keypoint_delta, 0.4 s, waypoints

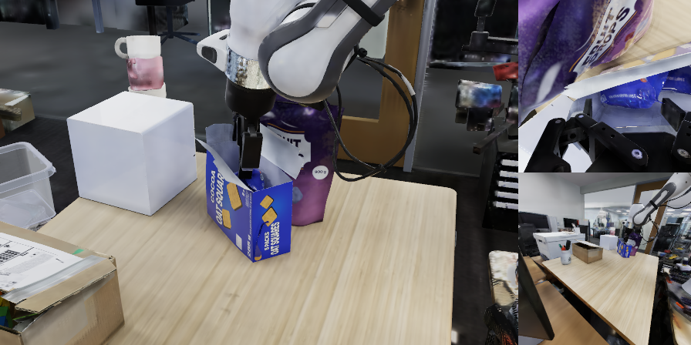R -29 404 840, -13 95 27, 13 29 -95, 88. Camera 532, 0 46 89, 100 0 0

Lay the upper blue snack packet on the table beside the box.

R503496506496500498498500498
